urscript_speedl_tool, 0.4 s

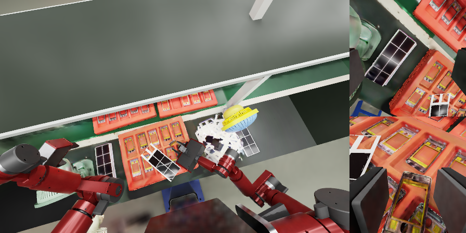R 15 781 75, -66 61 44, 56 0 83, 38. L -460 605 29, -8 96 26, 57 -17 81, 78. Camera 904, 0 95 31, 100 0 0

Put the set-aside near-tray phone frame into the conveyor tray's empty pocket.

speedl(in_tool([-0.030, -0.003, 0.024, 0.01, 0.01, -0.01]), a=5) # right
rq_move(210) # right
speedl(in_tool([0.000, 0.000, 0.000, 0.00, 0.00, 0.00]), a=5) # left
rq_move(1) # left
